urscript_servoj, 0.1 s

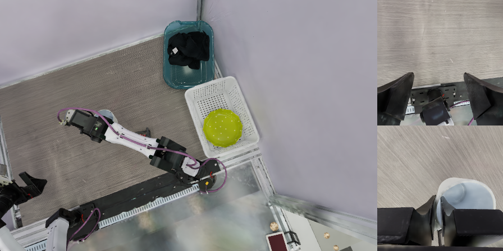R joints 47 109 98 -45 1 -8, 319 33 159, 38 41 -83, 80 -60 8, 7. L joints 22 51 65 -73 22 14, 176 318 221, 58 -16 -80, -2 -98 18, 87. Camera 9 -263 1107, 19 -7 -98, -35 -94 0
servoj([0.8217, 1.8952, 1.7138, -0.7925, 0.0110, -0.1313]) # right
rq_move(235) # right
servoj([0.3838, 0.8841, 1.1325, -1.2721, 0.3768, 0.2428]) # left
rq_move(0) # left

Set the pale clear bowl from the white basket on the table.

servoj([0.8703, 2.0369, 1.8552, -0.7910, -0.0643, -0.2233]) # right
rq_move(255) # right
